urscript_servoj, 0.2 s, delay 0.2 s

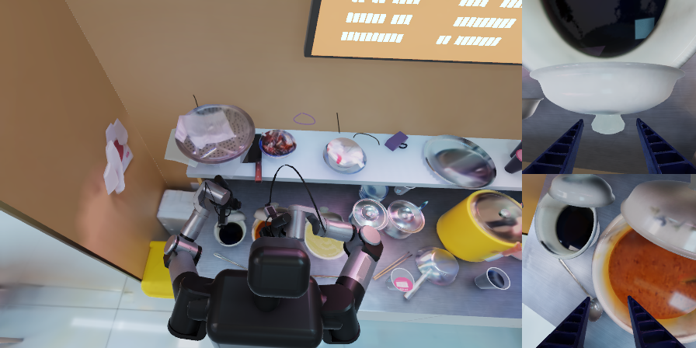R joints -71 -47 49 -125 -73 83 -26, 315 3 197, 20 39 -90, 43 -86 -28, 44. L joints -49 34 -16 -82 48 94 -113, 486 182 95, 16 -17 -97, 11 98 -15, 63. Camera -96 19 1336, 54 2 -84, 5 -100 1
servoj([-1.2363, -0.8201, 0.8637, -2.1857, -1.2727, 1.4571, -0.4493]) # right
rq_move(147) # right
servoj([-0.8574, 0.5879, -0.2864, -1.4358, 0.8353, 1.6449, -1.9645]) # left
rq_move(99) # left

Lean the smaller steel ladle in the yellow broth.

rq_move(148) # right
servoj([-0.9148, 0.7503, -0.2328, -1.5605, 1.0269, 1.7866, -1.9717]) # left
rq_move(97) # left
